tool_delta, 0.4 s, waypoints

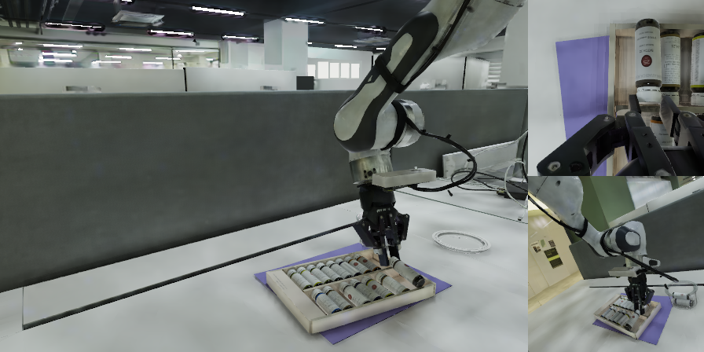R 262 343 676, 15 92 -36, -92 0 -39, 21. Camera 393, 0 23 97, 100 2 0

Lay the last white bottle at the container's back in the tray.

R498501507500499501479
